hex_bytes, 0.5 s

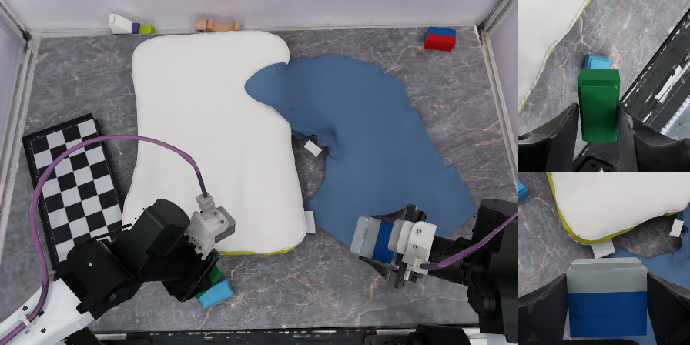R 169 681 131, -86 38 36, 29 -23 93, 63. L -108 761 79, 55 83 11, 61 -30 -73, 31. Camera 884, -1 94 34, 100 1 0

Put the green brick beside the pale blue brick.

80A7FB80280780E800BA94F76C987B9D86B39F4FFF
